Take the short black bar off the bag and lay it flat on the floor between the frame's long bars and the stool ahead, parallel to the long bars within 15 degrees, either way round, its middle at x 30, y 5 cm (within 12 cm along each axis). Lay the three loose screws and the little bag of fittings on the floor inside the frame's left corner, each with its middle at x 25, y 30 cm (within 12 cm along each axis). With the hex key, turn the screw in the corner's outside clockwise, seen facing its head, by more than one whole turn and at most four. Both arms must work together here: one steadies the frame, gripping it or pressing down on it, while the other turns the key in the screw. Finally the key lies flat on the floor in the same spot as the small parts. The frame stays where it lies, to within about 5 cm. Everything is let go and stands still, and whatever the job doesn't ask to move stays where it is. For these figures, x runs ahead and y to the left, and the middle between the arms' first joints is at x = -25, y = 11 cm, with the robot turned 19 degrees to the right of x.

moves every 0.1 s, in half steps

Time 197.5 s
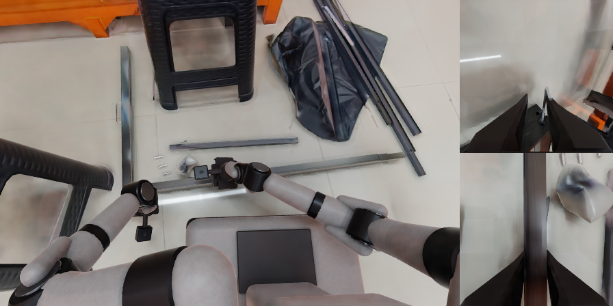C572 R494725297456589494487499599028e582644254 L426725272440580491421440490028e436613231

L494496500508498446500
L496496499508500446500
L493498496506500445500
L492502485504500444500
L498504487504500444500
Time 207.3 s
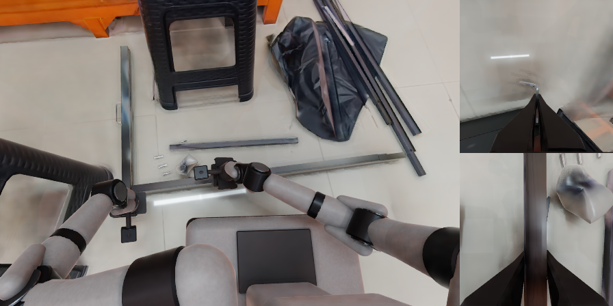C572 R494725297456589495486499599028e582644254 L425725273468594493406467488003e434608229

L497494508495502545498
L499494508495502545498
L499494510496500543498
L501494511496500543498
L501494511498500544498
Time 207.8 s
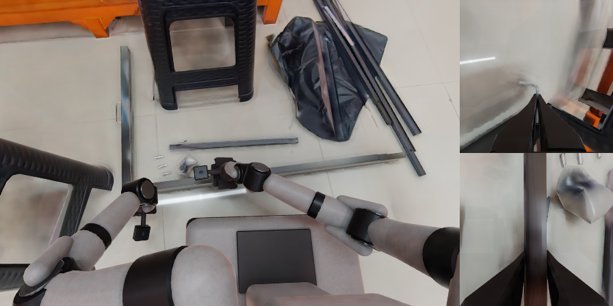C572 R494725297456589495486499599028e582644254 L424724273433573489427432492003e438616231

L501494511498500544498
L501494511498502537498
L501494511497502533498
L502496511500502519498
L502498511
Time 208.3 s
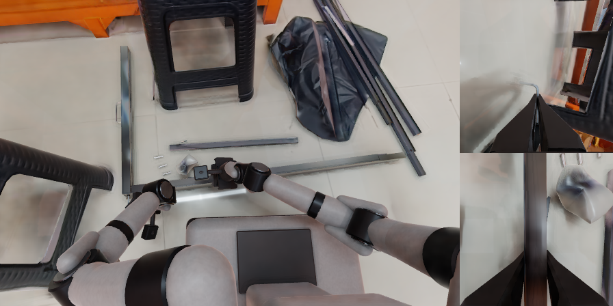C572 R494725297456589495486499599028e582644254 L423724272416552487448415495003e443624234

L503498509
L499496510
L501496511
L501496509
L499498508
L501498509
L500496506
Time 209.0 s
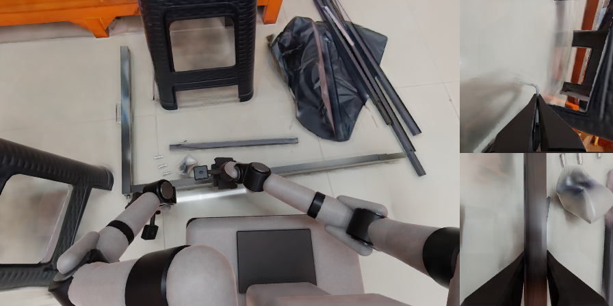C572 R494725297456589495486499599028e582644254 L423724273416552487448415495003e443624234

L501498504
L502498507
L501498504
L501498504
L501498504
L503498499
L502498494
L504498489
L502500482
L501502477
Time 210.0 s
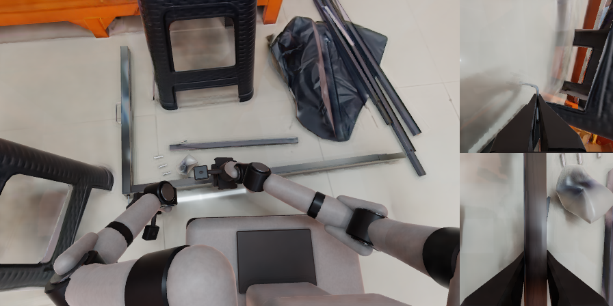C572 R494725297456589495486499599028e582644254 L425723273416553489447415494003e442622233

L499504470e495484503
L500494468497498495498e487470502
L497480472497496491498
R500500500500500500521 L491460482501496479498
R500500500500500500521 L487452481500496468498
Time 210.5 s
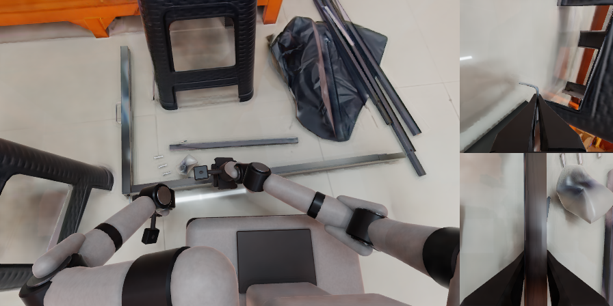C572 R494725297456589494486500599037e582644254 L427718271423563491437422492003e438614232

R500500500500502500519 L487448489501498460498
R501498504 L487448500501498458498
R501482504 L497458533499500466498
R501466504 L507470559498502474498
R501452503 L522482596502504482498
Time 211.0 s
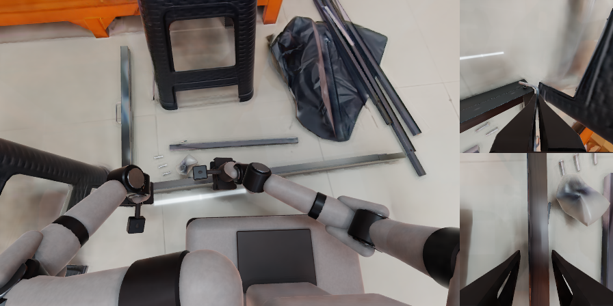C572 R493721296455589494488501599047e584644253 L428707282444583495418444492003e434600233

R508446503 L534494604499506485498
R525440508502498494500 L540502606498506487498
R540442507503498491500 L541506605500508487498
R568444512504500487500 L529528577499506491498
R586446514503500484500 L521548549498504493498
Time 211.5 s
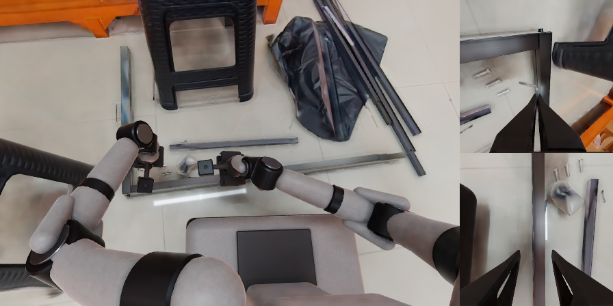C572 R499707297459591494487500599047e592639257 L435706307451587500413451496003e441610245

R599448519504500482500 L513574511496502494498
R602446517505500480500 L508590488495498496498
R601446515503500480500 L503590473492498497498
R600446517503500480500 L506580475493498496498
R587452517503500484500 L503552484
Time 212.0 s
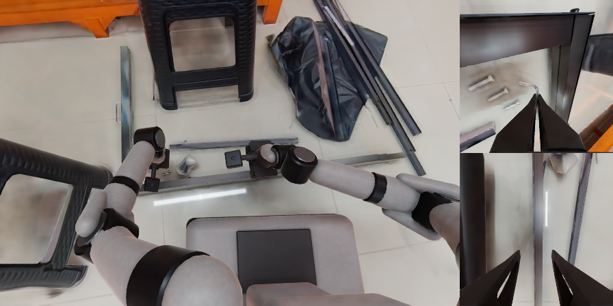C572 R525692300474596496486500599047e608625261 L436723311452588501412452498003e451622251

R572460512503500486500 L501534484
R540480505503500492500 L498522480496496499520
R516494501 L496516480496496501520
L495514477496496501515
L495514477
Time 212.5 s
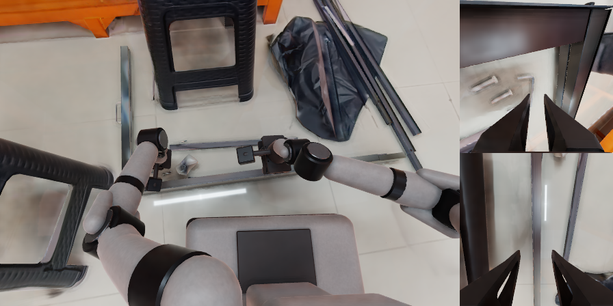C572 R532688302478598498486499599047e613619261 L437725312453588501412453498021e453623252

L493514477
L493514477
L495510484
L499506491
L499502496
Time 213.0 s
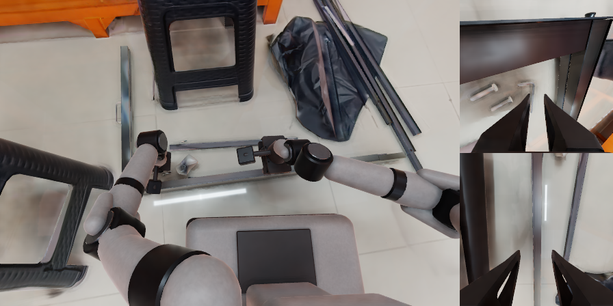C572 R532688302479598498486499599047e613619261 L437727309453588499412453498021e453624251

hold
hold
hold
hold
L500482500
L500464500
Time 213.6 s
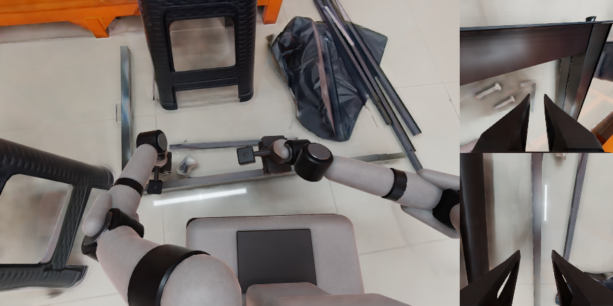C572 R532688302479598498486499599047e613619261 L438725309454589499411454496021e452623250

L497434501501500498500
L494414500
L500406506505490491500
L510412508506480483500
L520424509509468473500
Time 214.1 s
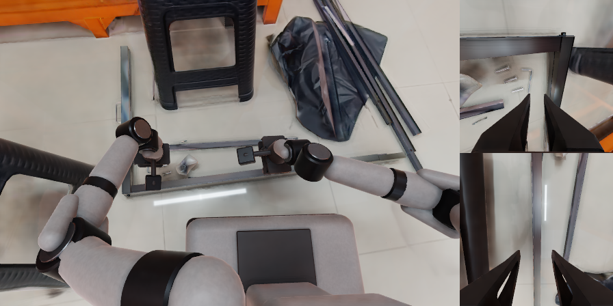C572 R532688302479598498486499599047e613619261 L442707308465594496407465486021e442612246

L527430515513460467500
L528432516514458465500
L528434511512458466500
L526444511510464470500
L520452511510472476500
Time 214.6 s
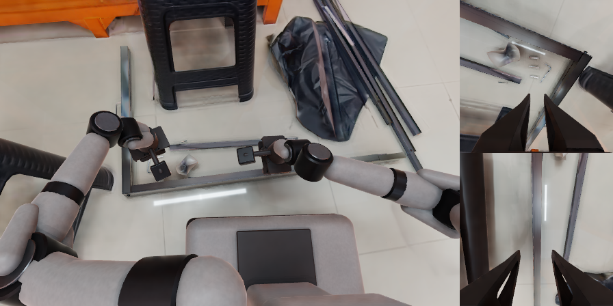C572 R532688302479598498486499599047e613619261 L451692311496600498413496452021e436601240

L510472508506486487500
L501488503
L499496502
L501498503
L501498504
L501498504
L501496503
hold
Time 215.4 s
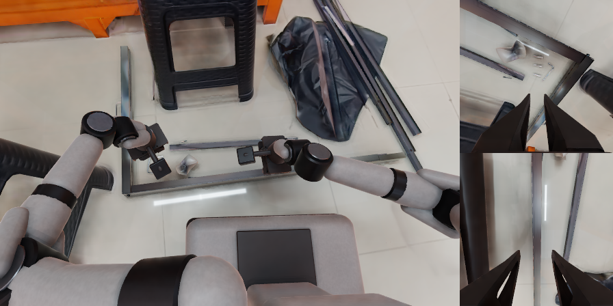C572 R532688302479598498486499599047e613619261 L451690311500600500414499448021e434598239

hold
hold
hold
hold
hold
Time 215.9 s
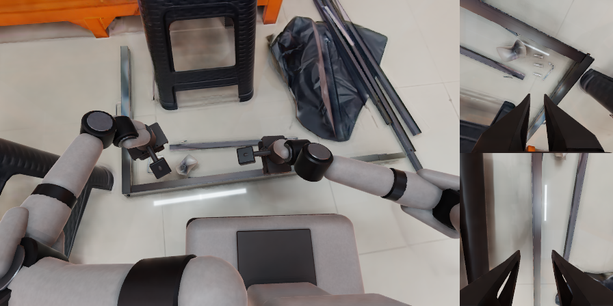C572 R532688302479598498486499599047e613619261 L451690311500600500414500448021e434598239

hold
hold
hold
hold
hold
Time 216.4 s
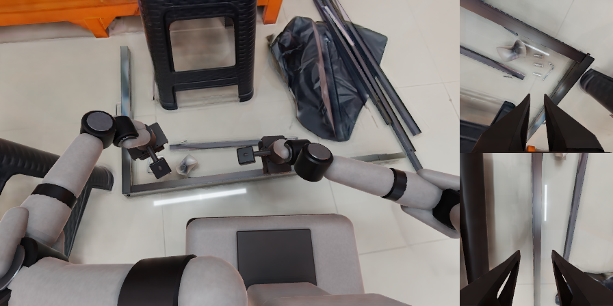C572 R532688302479598498486499599047e613619261 L451690311500600500414500448021e434598239

hold
hold
hold
hold
hold
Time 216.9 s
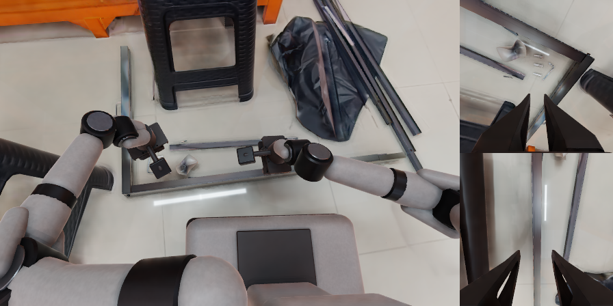C572 R532688302479598498486499599047e613619261 L451690311500600500414500448021e434598239

done
